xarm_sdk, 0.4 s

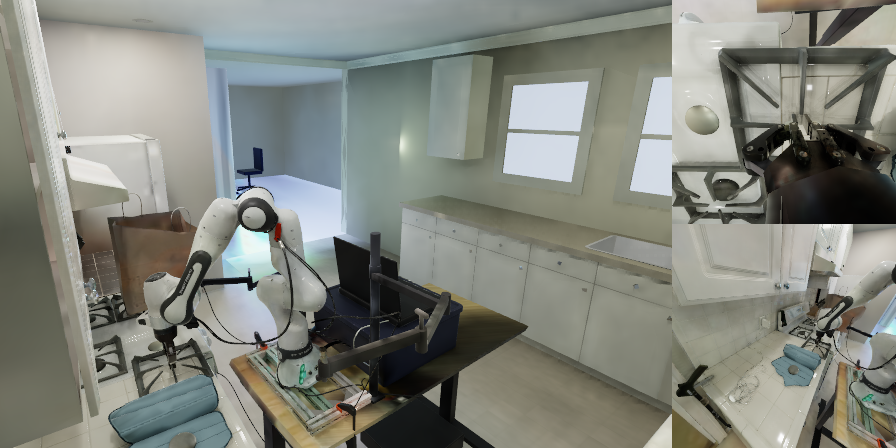R 367 -228 21, -4 -2 -100, 6 100 -3, 18. Camera 604 1079 887, -57 -77 -28, -80 60 0
arm.set_servo_cartesian([366.8, -227.5, 21.4, -178.5, -2.0, 176.8])
arm.set_gripper_position(170)

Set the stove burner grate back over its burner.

arm.set_servo_cartesian([372.6, -264.0, 71.7, -180.1, 0.0, 176.3])
arm.set_gripper_position(253)
